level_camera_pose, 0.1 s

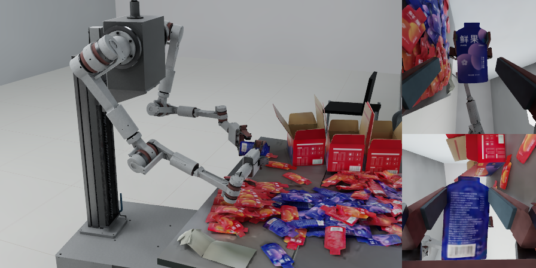R 253 693 1714, 41 0 91, 1 100 0, 58. L 202 699 1768, 30 0 -95, 1 -100 0, 77. Base. Camera 868, 0 34 94, 100 0 0
R563673678541500591501600500058 L551675692530500405501400500077 B500500500

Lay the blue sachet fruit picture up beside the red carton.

R563673678541500591501600500043 L550675691530501405500400500078
